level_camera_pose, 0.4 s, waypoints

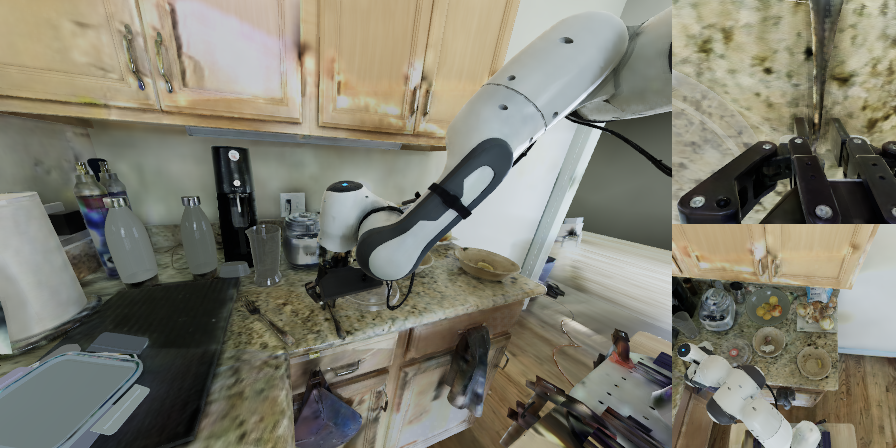R -7 378 431, -8 98 19, -93 0 -37, 23. Camera 392, 1 31 95, 100 -4 0
R498594358492598519407500463023

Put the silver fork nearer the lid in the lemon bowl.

R499594357493598519407500463021
